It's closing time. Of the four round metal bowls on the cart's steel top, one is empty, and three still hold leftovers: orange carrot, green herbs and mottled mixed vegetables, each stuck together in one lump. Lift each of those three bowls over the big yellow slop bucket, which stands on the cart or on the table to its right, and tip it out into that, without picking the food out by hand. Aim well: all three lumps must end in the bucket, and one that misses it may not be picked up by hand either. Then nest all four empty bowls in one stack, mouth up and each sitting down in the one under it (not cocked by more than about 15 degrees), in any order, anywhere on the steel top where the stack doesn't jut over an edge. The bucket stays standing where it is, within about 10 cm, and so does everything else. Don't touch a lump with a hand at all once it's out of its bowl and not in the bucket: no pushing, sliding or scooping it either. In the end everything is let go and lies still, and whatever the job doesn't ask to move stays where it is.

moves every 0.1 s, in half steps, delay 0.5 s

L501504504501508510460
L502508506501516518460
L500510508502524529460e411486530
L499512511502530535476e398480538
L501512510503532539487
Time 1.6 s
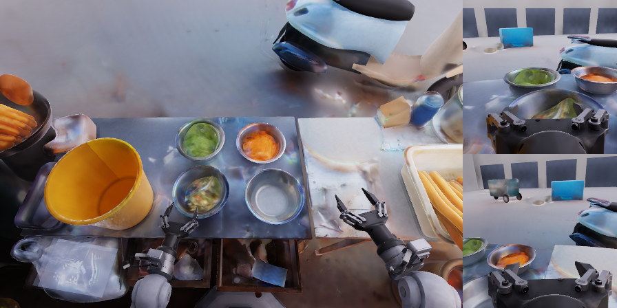C560 R589680317478528593597502523090e595689163 L456712321519526595598499481085e427692160

L496510509505530538495
L496506507502532537500
L494506508502532537500
L491502507503532539500
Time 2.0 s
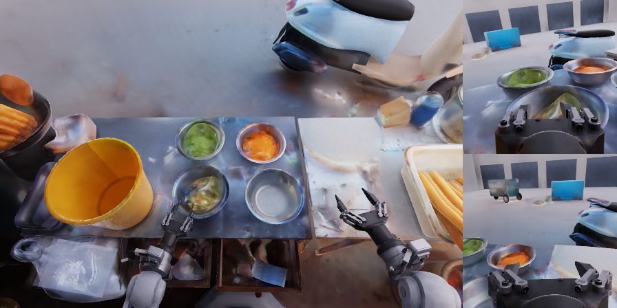C560 R589680317478528593597502523090e595689163 L457714322530530591591519463040e414689165

L492504502500532537500
L490498503500532537500
L488498501500532537500
L487496499500532537500
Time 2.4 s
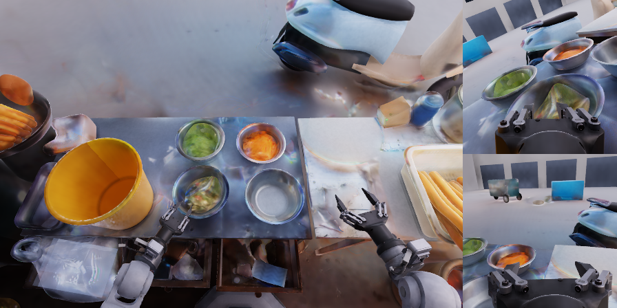C560 R589680317478528593597502523090e595689163 L457716323540536584575540447037e399684173

L487496499500532535500
L485496498498532536500
L482498495498532538500
L483498492498534538500
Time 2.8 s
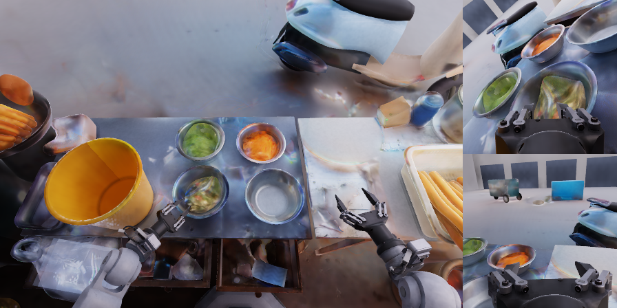C560 R589680317478528593597502523090e595689163 L455716322548550572544557431037e383673185

L483502490498534536500
L480506489500532535500
L480510487500532535500
L480514483500534535500
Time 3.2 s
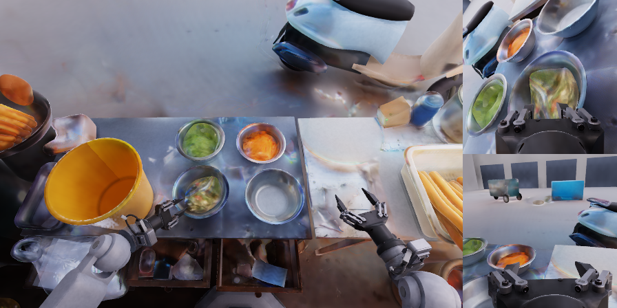C560 R589680317478528593597502523090e595689163 L453716321549562561515563424037e374662195

L479516483500534535500
L481516485501530531500
L484514488501526527500
L489512491501518518500
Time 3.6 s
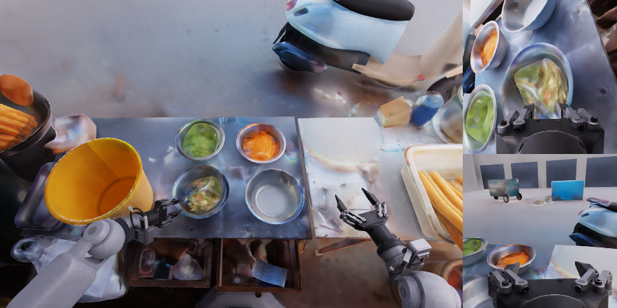C560 R589680317478528593597502523090e595689163 L450717319545575549480562424037e367650206

L494508493501514512500
L496506495500508506500
hold
hold
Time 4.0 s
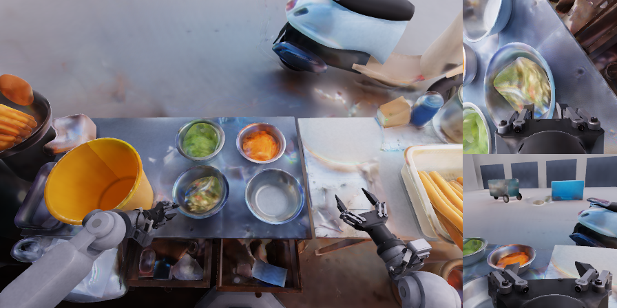C560 R589680317478528593597502523090e595689163 L446720315536584540448554433037e365643212

hold
hold
L505520509501498502500
L512540519
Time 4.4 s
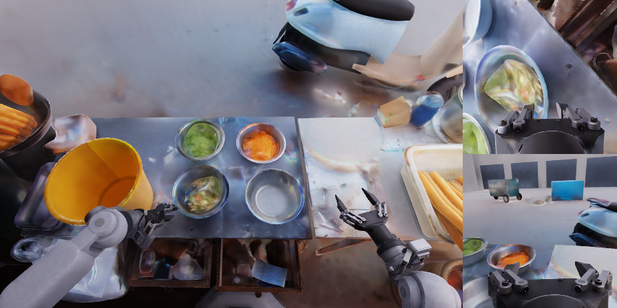C560 R589680317478528593597502523090e595689163 L445721315535586538443552436037e366645214

L523552522
L522556527
L521550523
L518542518
L510530514
L509522510
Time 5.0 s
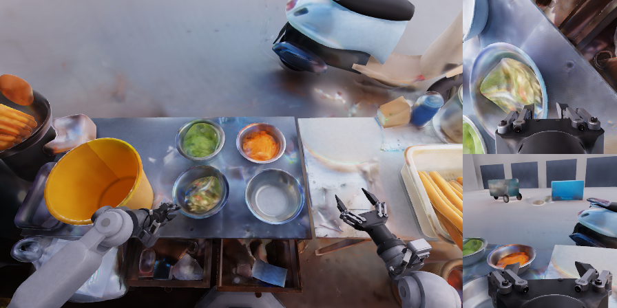C560 R589680317478528593597502523090e595689163 L447728318533586539443551436037e369655215

L504510505
L501504502
hold
hold
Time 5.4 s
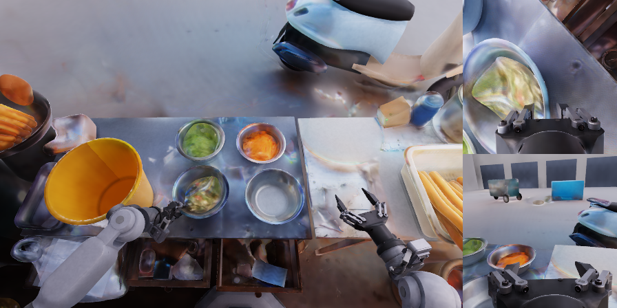C560 R589680317478528593597502523090e595689163 L451737322534586539443551436037e373666218

hold
hold
L500500500500500500463
L500500500500500500463
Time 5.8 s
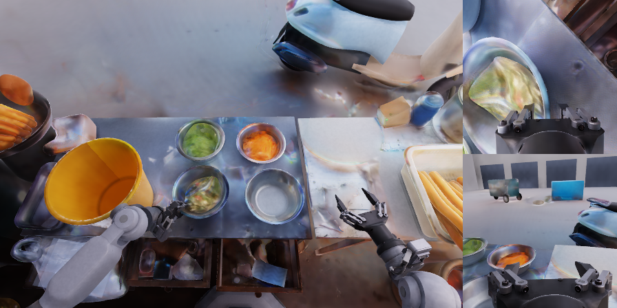C560 R589680317478528593597502523090e595689163 L451738322534586539443551435037e374667218

L500500500500500500475
L500500500500500500491
L500500500500500500491
L500500500500500500491
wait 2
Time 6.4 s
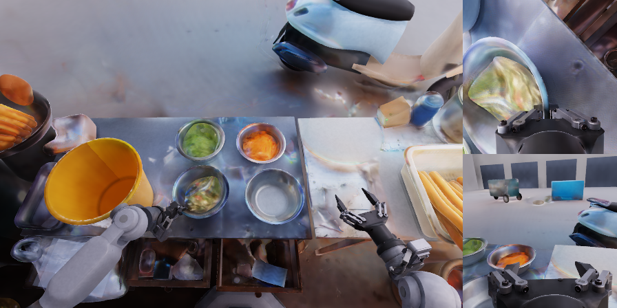C560 R589680317478528593597502523090e595689163 L451738322534586539443551436010e374667218

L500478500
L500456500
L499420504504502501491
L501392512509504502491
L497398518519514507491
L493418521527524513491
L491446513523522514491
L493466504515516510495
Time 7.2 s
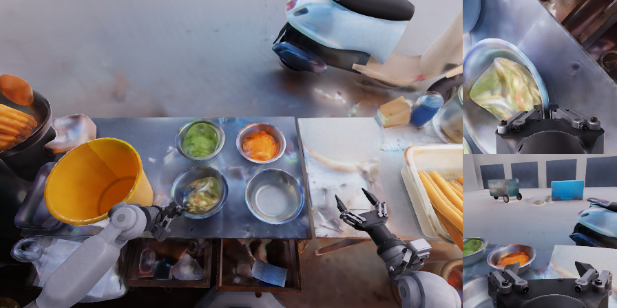C560 R589680317478528593597502523090e595689163 L450729321533587537442550435010e372663219

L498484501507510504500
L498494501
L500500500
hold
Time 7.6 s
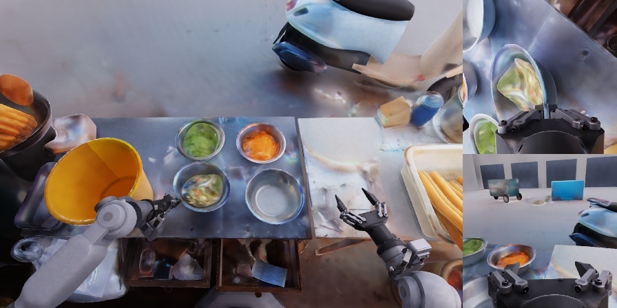C560 R589680317478528593597502523090e595689163 L449716324532583545432553450000e369656218

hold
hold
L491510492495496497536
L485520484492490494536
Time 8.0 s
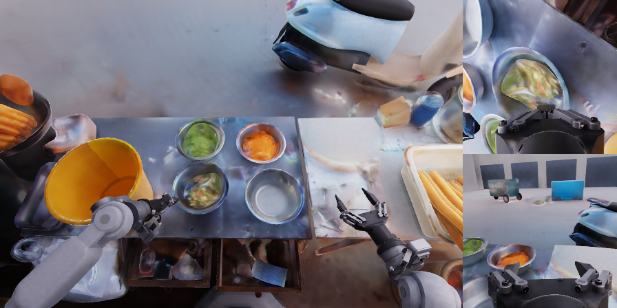C560 R589680317478528593597502523090e595689163 L449714324532582546429553455000e368652217

L480536481483482490529
L481548478475476486510
L495556497482480489500
L507560510490488493500
L520558517494494495500
L519554524
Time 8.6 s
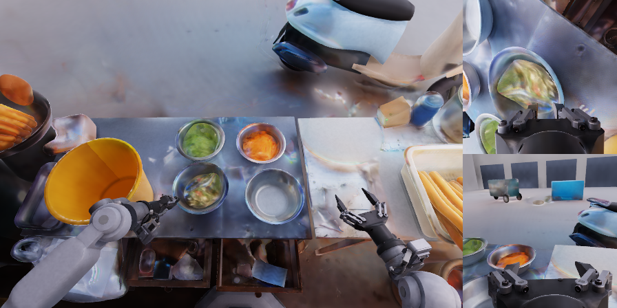C560 R589680317478528593597502523090e595689163 L446717321533584543434553447034e368653216

L520548519
L517540516
L512528511
L510522507
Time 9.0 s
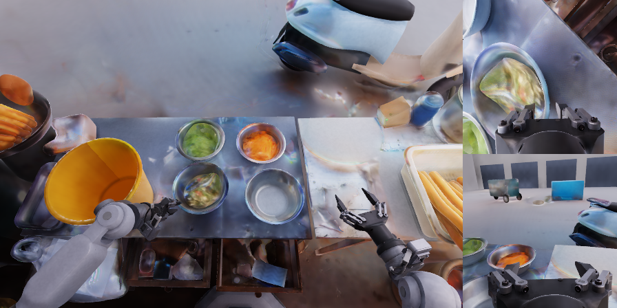C560 R589680317478528593597502523090e595689163 L447730323533586539443552436035e371662218

L506512505
L504504501
hold
hold
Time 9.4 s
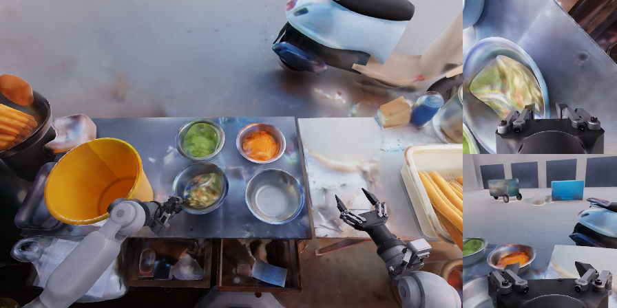C560 R589680317478528593597502523090e595689163 L450737326534586539443551436035e375669220

hold
L502500499500502500465
L502500499500502500465
L500500500500500500476
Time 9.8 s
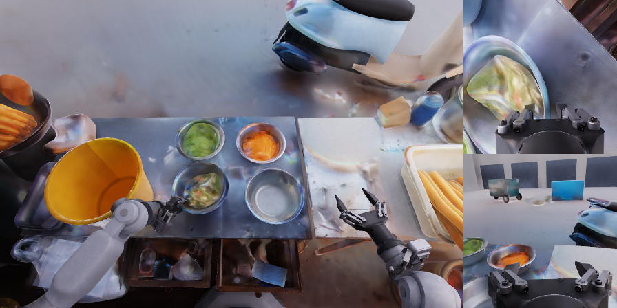C560 R589680317478528593597502523090e595689163 L450738327534586539443551435035e376670221

L500500500500500500491
L500500500500500500491
L500500500500500500491
hold
hold
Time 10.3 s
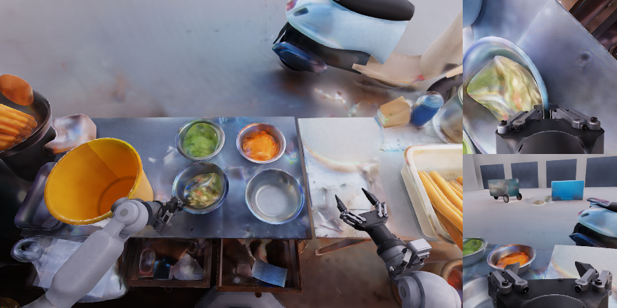C560 R589680317478528593597502523090e595689163 L451738327534586539443551436010e376670221

L500478500
L500456500
L499420504504502501491
L501392510508504500491
L496398516519514507491
L492420517527524513491
L496448507522522512491
L499462502517518510491
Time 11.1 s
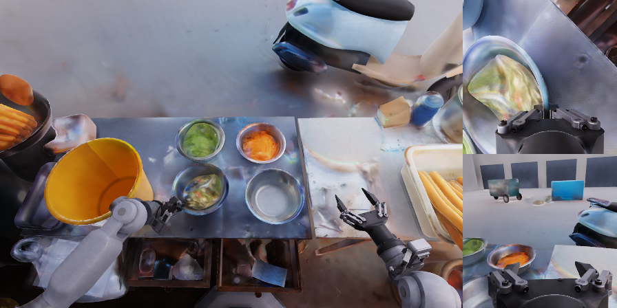C560 R589680317478528593597502523090e595689163 L450729325533587537442550435010e374666221

L501478502510510505491
L501486504
L502490506
L502490506
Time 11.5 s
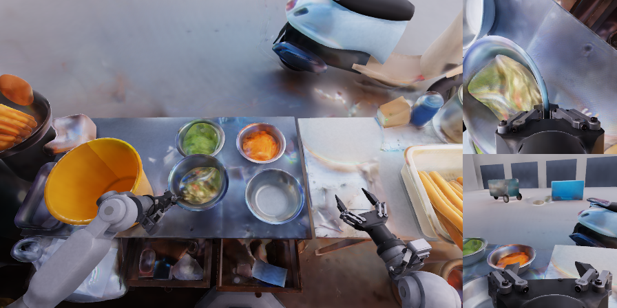C560 R589680317478528593597502523090e595689163 L449717327532584544432553450010e371660221

L504490505
L504490505
L504492505
L501494504
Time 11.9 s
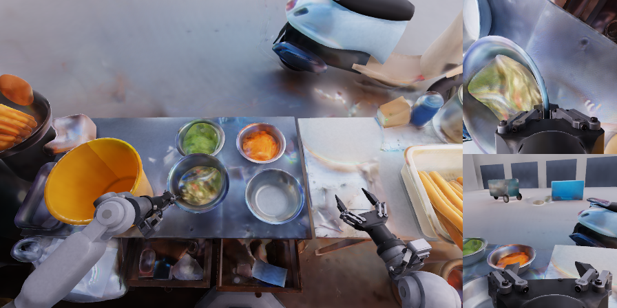C560 R589680317478528593597502523090e595689163 L448715327532583545428552454010e370658220

hold
hold
hold
hold
L496494495506510505491
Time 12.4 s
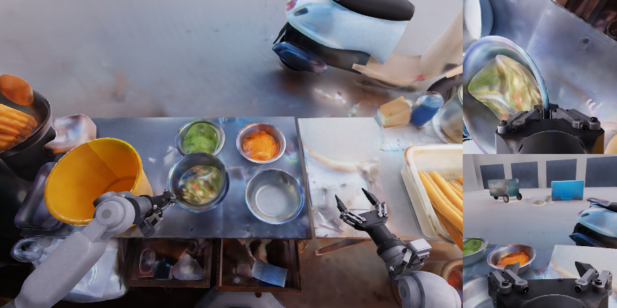C560 R589680317478528593597502523090e595689163 L449714327532583546428553455010e370657220

L491488492511520509491
L487478485516530518491
L486468481520536526491
L486442475521536529491
L480424468518534532491
L463402473512532536491
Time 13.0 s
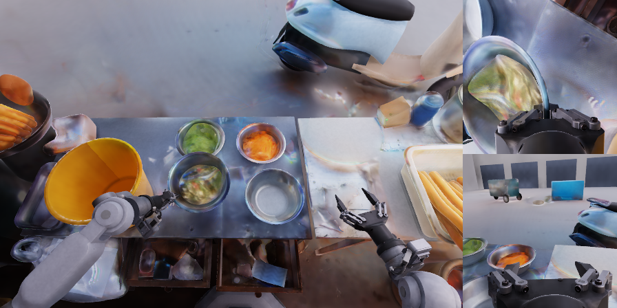C560 R589680317478528593597502523090e595689163 L448712327533581548422552466010e368650218

L444392479509528539491
L427386498507520540491
L424384511506516534491
L426380532507516531491e549394469
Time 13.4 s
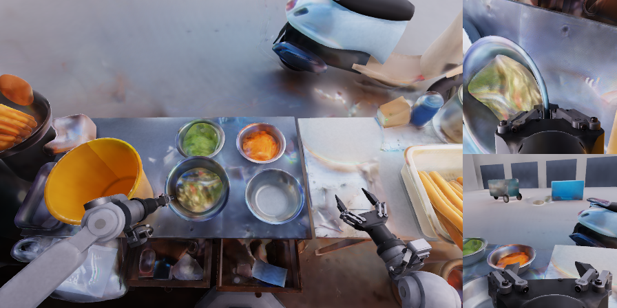C560 R589680317478528593597502523090e595689163 L446701323531580551409540491010e366629215

L424376547509514531491e555394480
L418382555507514531491
L419388559506514529491
L413394565508512527491e594382502
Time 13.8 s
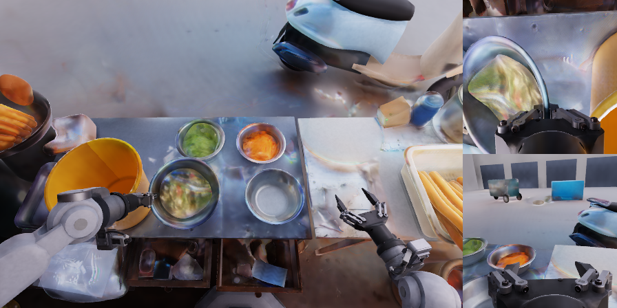C560 R589680317478528593597502523090e595689163 L433677320518585549402514512010e372590210

L402402564508512529491e588404510
L386418566508512527491
L382428567509512523491
L378438568512512519491e515484525
